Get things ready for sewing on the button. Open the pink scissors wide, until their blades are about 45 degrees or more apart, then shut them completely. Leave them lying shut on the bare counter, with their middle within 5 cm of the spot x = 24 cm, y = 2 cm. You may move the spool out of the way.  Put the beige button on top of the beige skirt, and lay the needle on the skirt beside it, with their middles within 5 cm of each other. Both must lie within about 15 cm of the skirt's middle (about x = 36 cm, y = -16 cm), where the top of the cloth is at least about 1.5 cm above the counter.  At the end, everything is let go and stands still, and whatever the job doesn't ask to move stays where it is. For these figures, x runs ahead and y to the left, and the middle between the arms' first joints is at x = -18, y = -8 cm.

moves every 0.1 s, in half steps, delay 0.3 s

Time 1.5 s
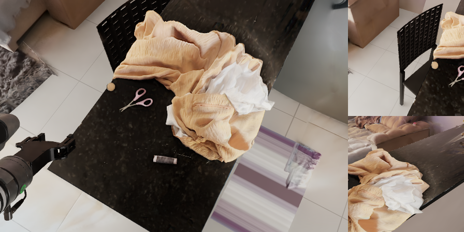C566 R584632295466561572591500542062e629623207 L442647308505578562600498495049e415571207

L519538549488496500493
L522542558488498502500
L516534541490500502500
L518532541490500500500
L521536550488498500500
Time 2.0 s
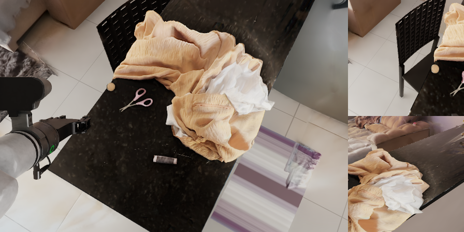C566 R584632295466561572591500542062e629623207 L447655320503584554600498497042e424566227

L524542556488496502500
L517534537490498502500
L517534535490500502500
L516536543490498500500
L520536543490498500500
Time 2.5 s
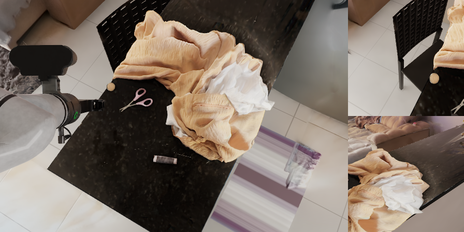C566 R584632295466561572591500542062e629623207 L452662332502588547600499498042e433569245

L515532533490498500500
L513524522492498501500
L508520517494498501500
L508518517494498501500
L508516515494498499500
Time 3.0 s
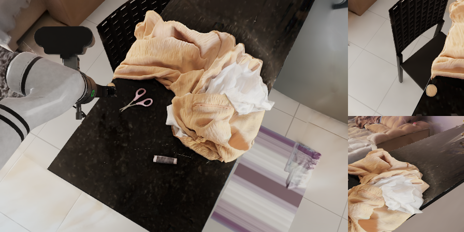C566 R584632295466561572591500542062e629623207 L455668342500591541600500500042e439577258

L508514511494500499500
L505512509
L505512509496500499500
L505510507496498501500
L505510507
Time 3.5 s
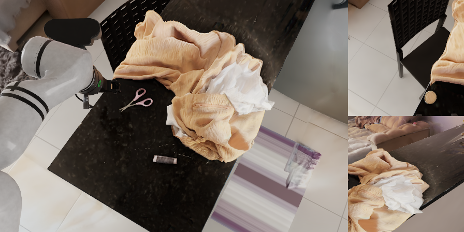C566 R584632295466561572591500542062e629623207 L457671346500593537600500501042e443582264

L504508503496500499500
L502504502
hold
hold
hold
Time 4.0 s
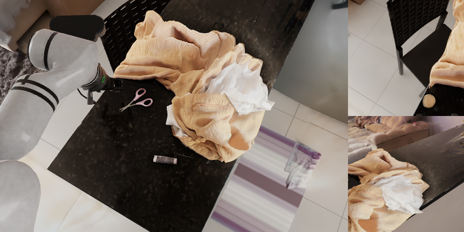C566 R584632295466561572591500542062e629623207 L457673347499594535600500502042e446585266

hold
L500510510504500501500
L501520520508500501500
L499534530510500501500
L499540536512500500500
L499534522508500501500
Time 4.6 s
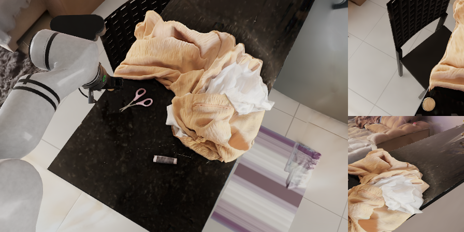C566 R584632295466561572591500542062e629623207 L458674350499593537600500502042e446586267

L499522506
L500514502
L498514500
L496510499500500500487
L498506500500500500487
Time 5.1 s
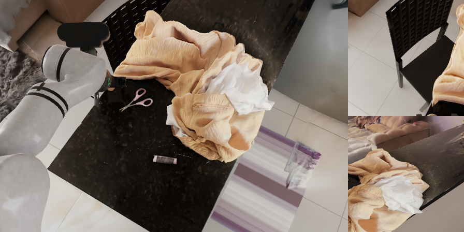C566 R584632295466561572591500542062e629623207 L458681354499591542600500502042e446589269

L500504502500500500481
L500504502500500500487
L500502500500500500486
L500500500500500500491
L500488500500500500494
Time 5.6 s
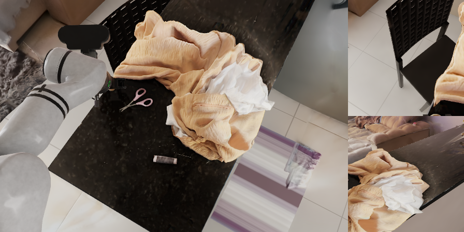C566 R584632295466561572591500542062e629623207 L458682355499591542600500502020e446590269

L500476498500500500495
L509458497
L512442498
L516452498
L514468498
